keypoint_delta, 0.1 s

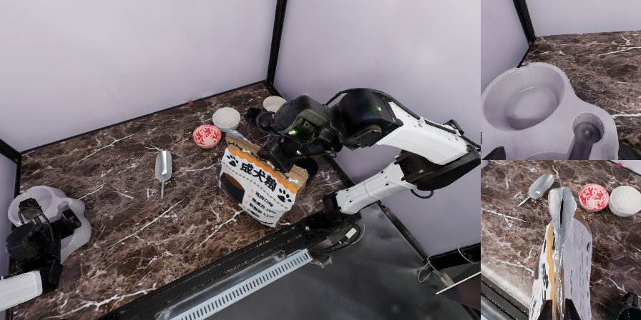R 62 457 326, -56 75 36, 54 0 84, 12. L -577 699 247, -54 38 76, 83 9 54, 93. Camera 779, 1 83 55, 100 -1 0

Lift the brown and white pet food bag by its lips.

R500483502489479520477481499 L500500500
